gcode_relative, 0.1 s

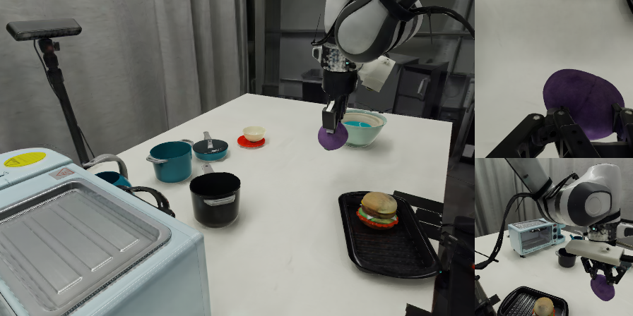R 491 -237 138, 2 -13 -99, -2 99 -13, 39. Camera 294 501 445, 49 -74 -45, -84 -54 -3

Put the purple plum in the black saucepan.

G91 G1 X8.0 Y12.3 Z0.4 A0.2 B-0.1 C-1.2 S38.5
